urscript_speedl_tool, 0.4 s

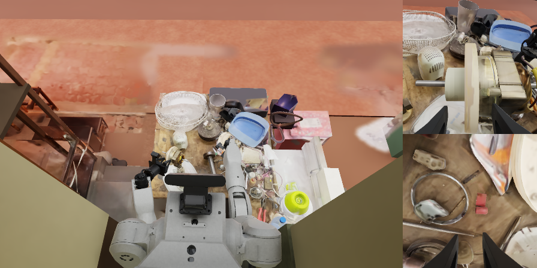R 157 1551 730, 1 100 3, 66 -3 75, 24. L -225 1269 589, 50 44 75, 87 -22 -45, 44. Camera 1623, -2 86 52, 100 2 0

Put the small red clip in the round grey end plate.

speedl(in_tool([0.004, 0.020, 0.047, 0.02, -0.02, 0.07]), a=5) # right
rq_move(184) # right
speedl(in_tool([0.000, 0.000, 0.000, 0.00, 0.00, 0.00]), a=5) # left
rq_move(131) # left
